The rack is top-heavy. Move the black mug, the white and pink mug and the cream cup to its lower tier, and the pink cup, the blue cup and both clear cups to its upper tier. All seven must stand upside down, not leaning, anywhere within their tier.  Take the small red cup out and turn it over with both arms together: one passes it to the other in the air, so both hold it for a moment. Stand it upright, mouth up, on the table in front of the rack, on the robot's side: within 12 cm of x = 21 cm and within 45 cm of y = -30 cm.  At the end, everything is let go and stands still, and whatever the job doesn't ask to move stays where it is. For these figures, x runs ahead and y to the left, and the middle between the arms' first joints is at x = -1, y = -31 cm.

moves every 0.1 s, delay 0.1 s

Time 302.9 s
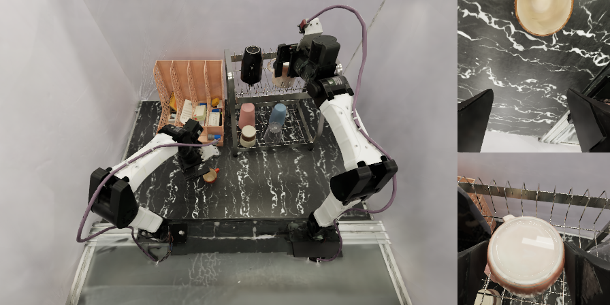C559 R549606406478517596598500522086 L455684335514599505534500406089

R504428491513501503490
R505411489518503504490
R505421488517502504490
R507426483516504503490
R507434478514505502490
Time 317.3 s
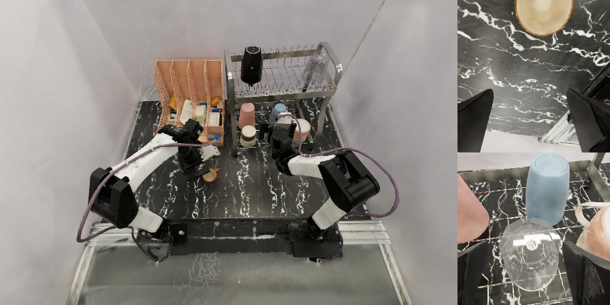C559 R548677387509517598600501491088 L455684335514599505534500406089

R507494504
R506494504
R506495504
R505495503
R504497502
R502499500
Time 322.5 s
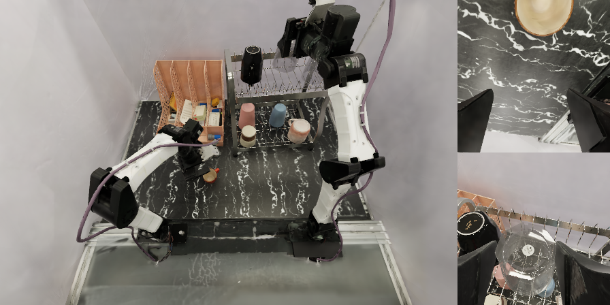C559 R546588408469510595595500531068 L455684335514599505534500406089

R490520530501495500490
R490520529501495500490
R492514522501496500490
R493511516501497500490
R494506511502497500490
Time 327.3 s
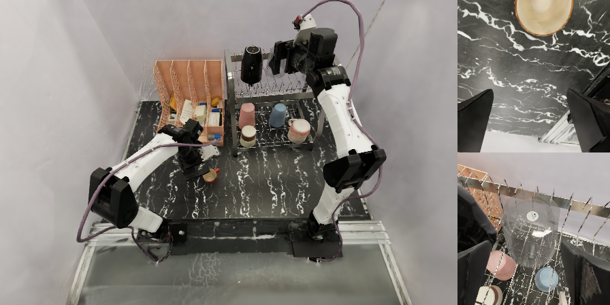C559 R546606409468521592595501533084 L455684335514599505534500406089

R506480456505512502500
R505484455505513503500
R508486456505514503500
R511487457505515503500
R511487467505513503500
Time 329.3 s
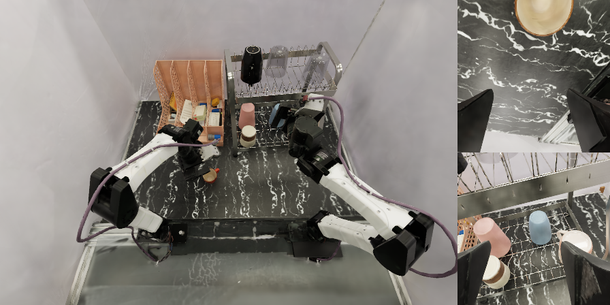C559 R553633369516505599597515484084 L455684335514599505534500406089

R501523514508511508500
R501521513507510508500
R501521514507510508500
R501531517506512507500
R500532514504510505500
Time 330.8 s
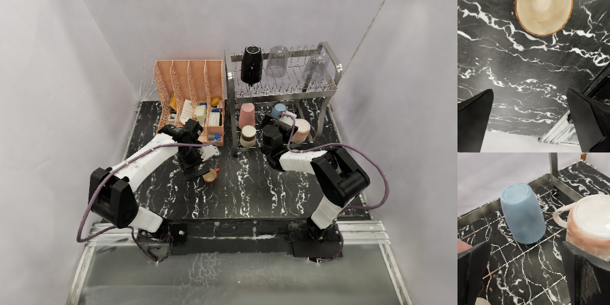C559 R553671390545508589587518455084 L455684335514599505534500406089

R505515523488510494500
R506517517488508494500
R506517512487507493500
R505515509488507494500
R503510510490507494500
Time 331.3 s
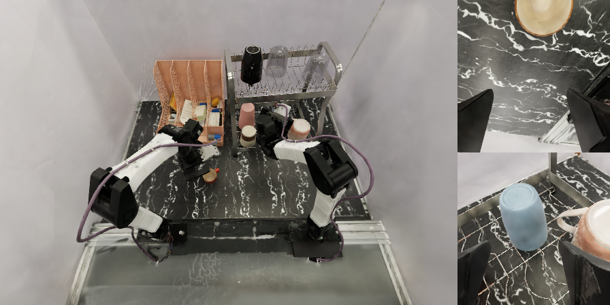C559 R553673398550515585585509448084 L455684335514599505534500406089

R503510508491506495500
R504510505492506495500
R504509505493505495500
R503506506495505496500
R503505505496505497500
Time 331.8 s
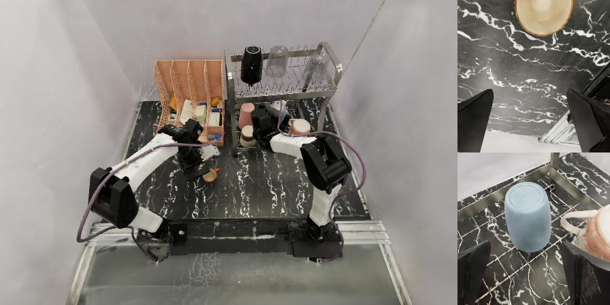C559 R551675401552519583584503446084 L455684335514599505534500406089

R505504503497505497500
R506504501498505497500
R506504500498504497500
R506504500499504498500
R506503500499504498500
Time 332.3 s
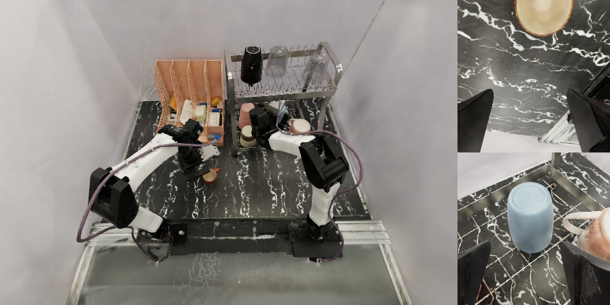C559 R551675402553520582584502445084 L455684335514599505534500406089

R505503500499504498500
R504501500499503498500
R502500500
hold
hold
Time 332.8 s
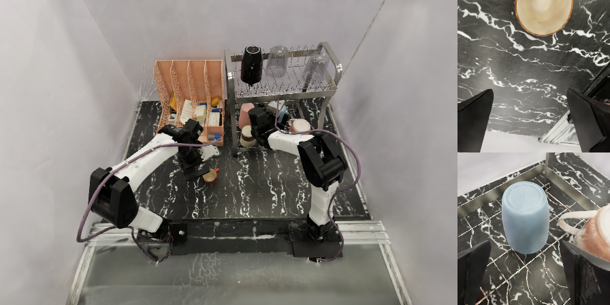C559 R552676402557520580582499442084 L455684335514599505534500406089

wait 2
R502500511500497501500
R504500521500495502500
R504500520500495502500
R504500522500495502500
R501499520500495501500
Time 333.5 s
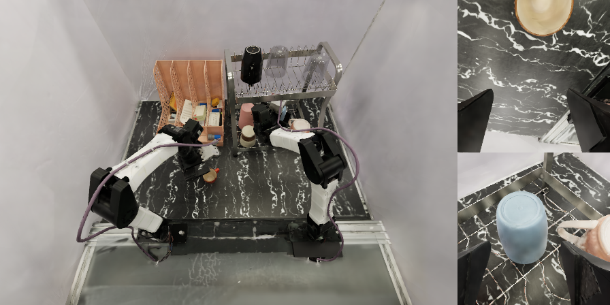C559 R557677406557521579581499441084 L455684335514599505534500406089

R501497521501495501500
R501498519501495501500
R501498514501495501500
R499497512501496500500
R498496511502497500500
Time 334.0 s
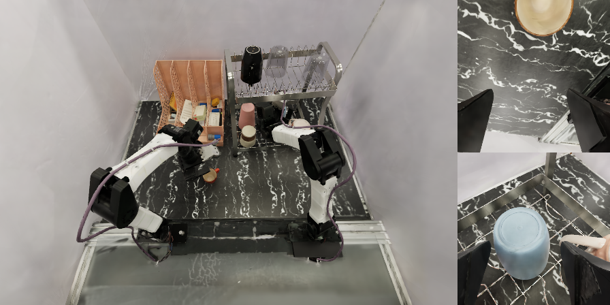C559 R559677411557522579581499442084 L455684335514599505534500406089

R499496511502497500500
R501497510
R503496510502498500500
R500495509
R497495507502497501500
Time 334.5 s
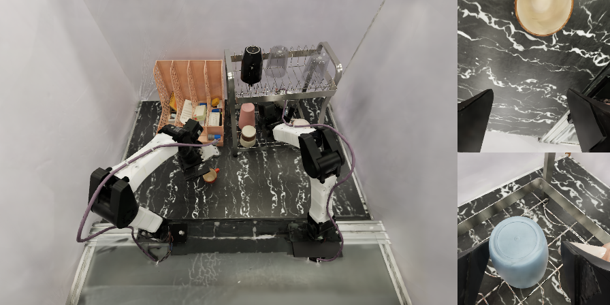C559 R562677413558521579581499441084 L455684335514599505534500406089

R495496505502497501500
R494497505501497501500
R494497505501497501500
R494497504501497501500
R495499503501497500500
R496500502
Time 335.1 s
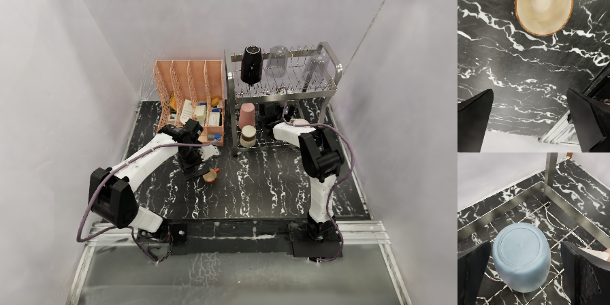C559 R561676414557521579581500442084 L455684335514599505534500406089

R497500501
hold
R499502499
R501503498
R501503498
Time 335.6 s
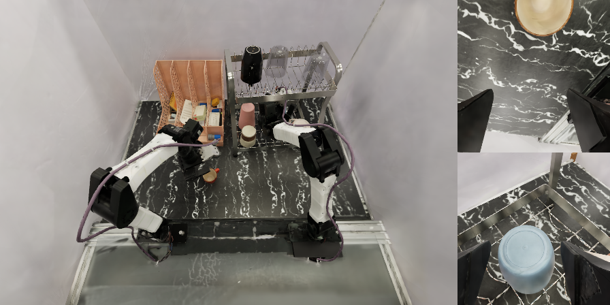C559 R560675415556519581582501443084 L455684335514599505534500406089

R501504498
R501504498
R501504498
R501504498
R501503498
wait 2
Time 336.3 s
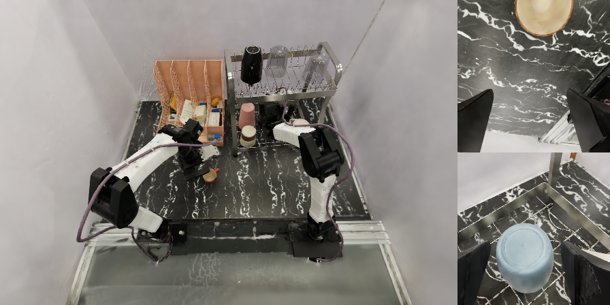C559 R561676415556520580582500443084 L455684335514599505534500406089

hold
hold
R500499500500500501460
R500499500500500501460
R500499500500500500460
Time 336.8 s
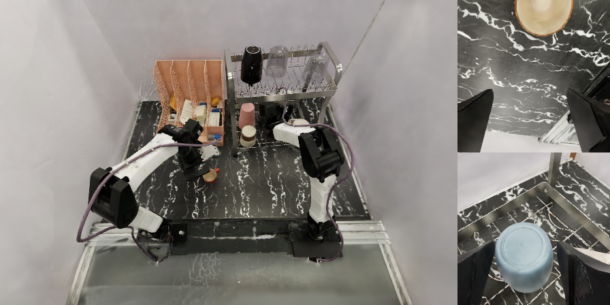C559 R561676415556520581582500443063 L455684335514599505534500406089

R500499500500500500460
R500499500500500500460
R500499500500500500460
R500490501502500499490
R500482502505501499490
R495476490511500497490
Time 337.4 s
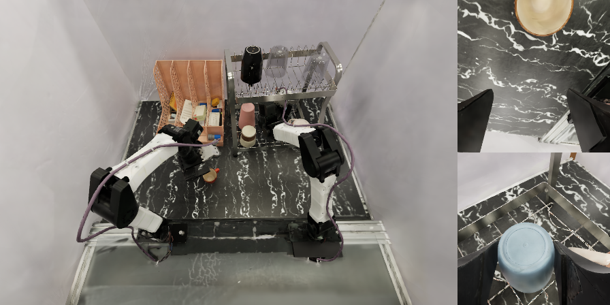C559 R561676415556520581582499443063 L455684335514599505534500406089

R489470478517499496490
R488472463519497496490
R485472455517496496490
R487474456516496497490
R490474457512497498490
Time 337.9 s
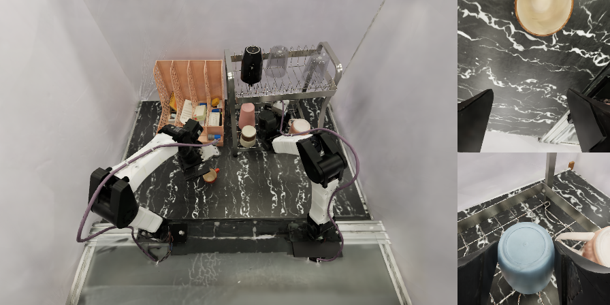C559 R557675402552506585585500448063 L455684335514599505534500406089

R492475456509497499490
R493476458506497499490
R494464456504496499490
R495453455502496499490
R499438454500496500490
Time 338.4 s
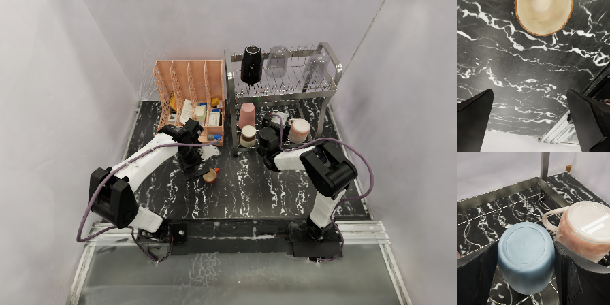C559 R554670386547502588588497453063 L455684335514599505534500406089

R502430455498496500490
R506431458496497499490
R508437461493497497490
R506436465492497497490
R506433467493496497490
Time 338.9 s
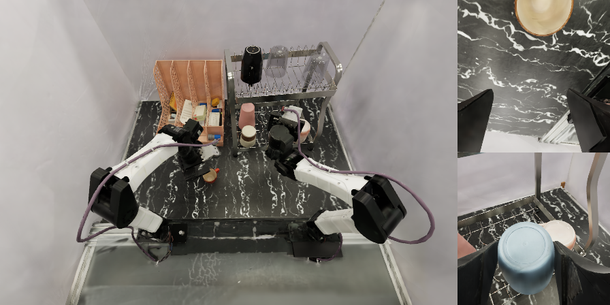C559 R555642371542503591591499458063 L455684335514599505534500406089

R507430468493496498490
R508431469494496498490
R507429475494495498490
R506430479494494498490
R506429488494493498490
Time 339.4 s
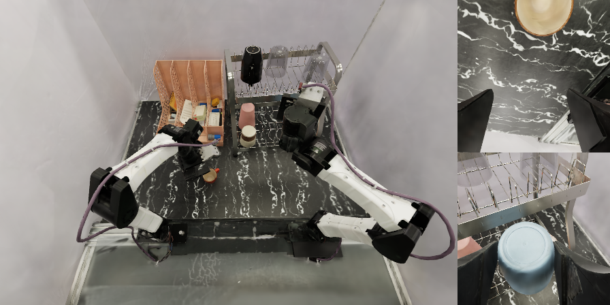C559 R557611362537505593593500463063 L455684335514599505534500406089

R503429496495492499490
R500439511496491499490
R498448523497491499490
R497467533497491498490
R495478539498491498490
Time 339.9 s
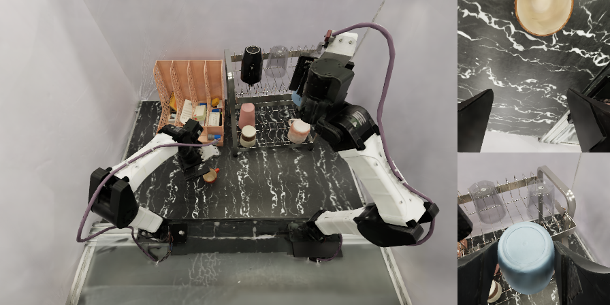C559 R558584367532505595595503468063 L455684335514599505534500406089

R494487541499491498490
R494490542499492499490
R495489543501493500490
R496489539501494501490
R497492539501495501490
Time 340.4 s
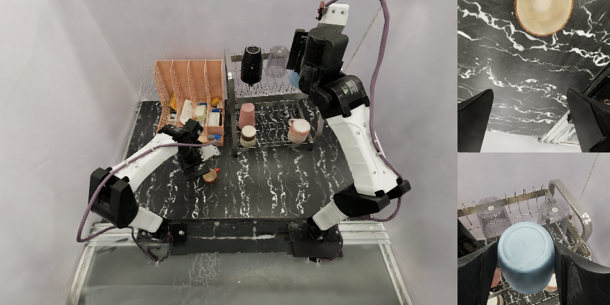C559 R557585385527509596596500473063 L455684335514599505534500406089

R497494539501495501490
R498493532501495502490
R499503527499496502490
R500511523498497502490
R501519515498497503490
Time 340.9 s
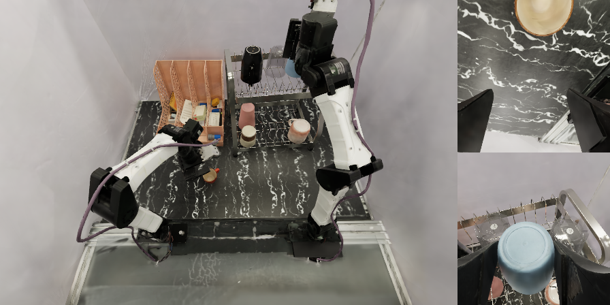C559 R557589400524514596597499476063 L455684335514599505534500406089

R502520511499498503490
R500514507500498504490
R500499501505499505490
R501484496509499506490
R503486496509500506490
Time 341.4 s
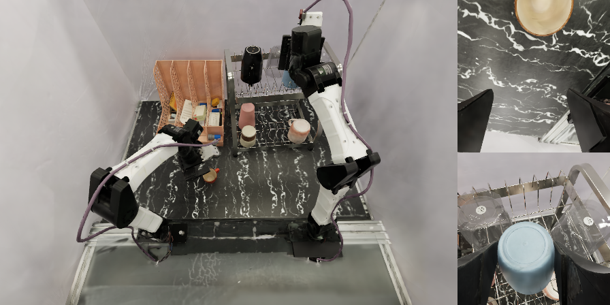C559 R557604404524524594597495477063 L455684335514599505534500406089

R503485496508500505490
R503488496507500505490
R502491497506500504490
R502494496504500503490
R502496496503499503490
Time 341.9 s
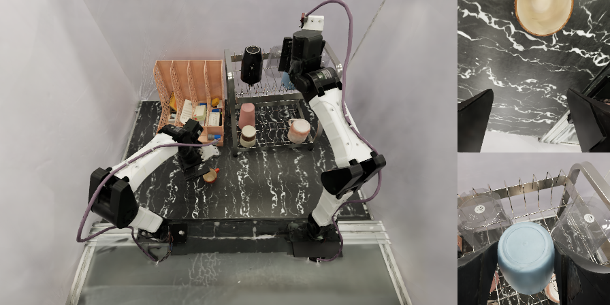C559 R557604403523521595597498476063 L455684335514599505534500406089

R502499496
R503501496501499502490
R502500497
R502500497
R502500497
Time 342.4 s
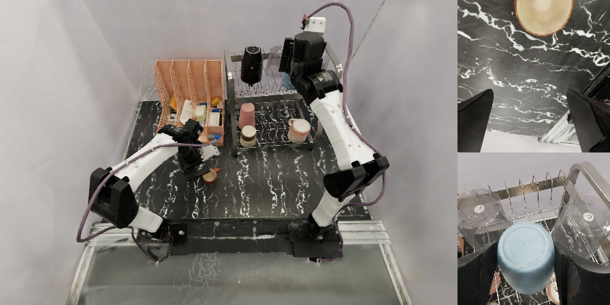C559 R558604403523520595597499477063 L455684335514599505534500406089

R502500497
R502500497
R502500497
R502500497
R501500497
R501500498
hold
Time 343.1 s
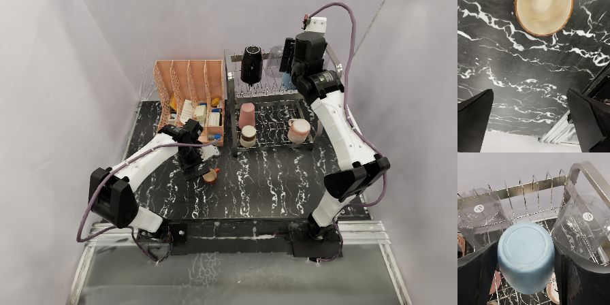C559 R558604403522520595597500477063 L455684335514599505534500406089

hold
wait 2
R500500499500501500520
R500500499500501500520
R500500499500501500519
R500497500
